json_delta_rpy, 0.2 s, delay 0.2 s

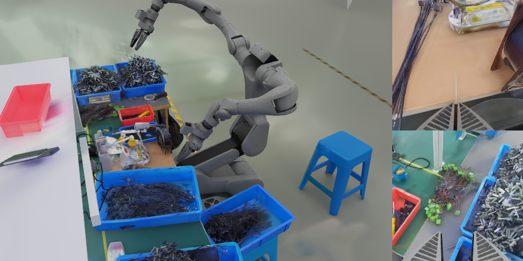R 549 -514 362, 59 13 -80, 38 -91 13, 38. L 505 183 12, 55 -15 -82, -26 -97 0, 0. Camera 888 1480 1112, -28 -77 -56, -94 34 0

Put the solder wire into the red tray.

{"right": {"grip": 0.33}, "left": {"position": {"x": -0.8, "y": -0.3, "z": -1.5}}}
